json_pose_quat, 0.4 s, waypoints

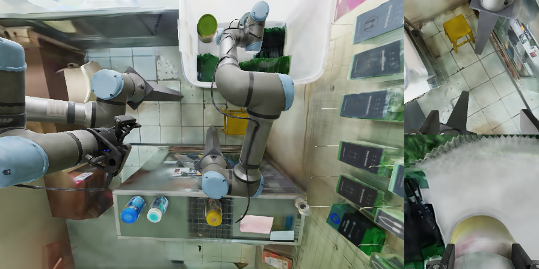R 685 93 144, 4 3 -100, -52 85 0, 65. L -20 62 744, 6 -20 -98, -96 -29 0, 87. Camera 242 -41 1257, -18 -10 -98, 70 -71 -6
{"right": {"position": [0.685, 0.093, 0.144], "rotation": [0.021, -0.270, 0.963, 0.008], "gripper": 0.065}, "left": {"position": [-0.020, 0.062, 0.744], "rotation": [0.061, 0.799, -0.593, 0.082], "gripper": 0.087}}

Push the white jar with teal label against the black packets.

{"right": {"position": [0.691, 0.096, 0.144], "gripper": 0.064}, "left": {"rotation": [0.062, 0.799, -0.592, 0.081]}}
